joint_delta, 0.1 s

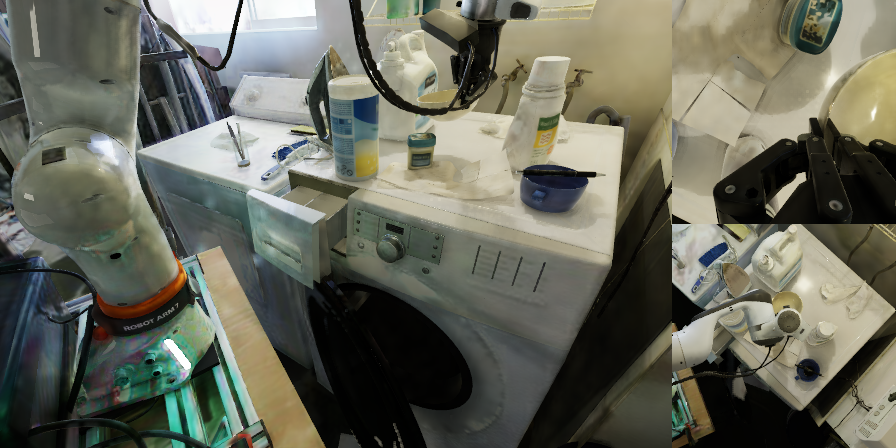R joints 0 21 -2 -89 14 115 6, 695 17 147, 9 19 -98, 25 95 20, 5. Camera 89 -482 354, 38 73 -57, 86 -51 -8

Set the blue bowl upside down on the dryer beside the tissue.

R536388498468417445556495
